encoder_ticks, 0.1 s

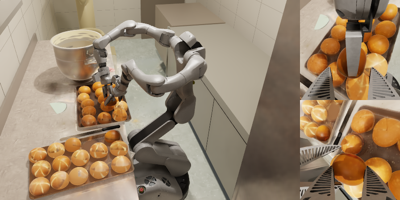R joints 23 -50 -119 -81 116 -68 14, 249 -156 128, -4 45 -89, 40 -81 -42, 91. L joints -1 27 87 -108 -102 63 28, 238 -116 129, 31 -38 -87, -91 -37 -16, 112. Base. Camera 511 1461 1227, -27 -78 -56, -94 33 0
2311,1483,691,1128,3368,1278,2202,91,2038,2359,3041,821,891,2770,2367,112,0,0,2048

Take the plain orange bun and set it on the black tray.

2317,1482,691,1095,3435,1294,2132,88,2026,2361,3064,818,887,2754,2368,114,0,0,2048
